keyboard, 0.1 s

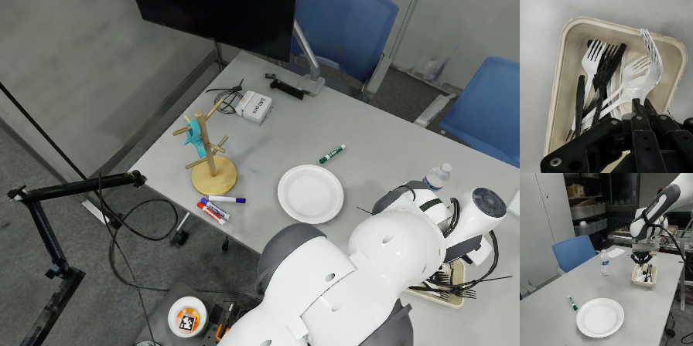R 453 953 285, 1 100 0, 10 0 100, 5. Camera 1068, 0 87 50, 100 0 0

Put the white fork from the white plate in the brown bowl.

> d6 f6 s8 e2 x4
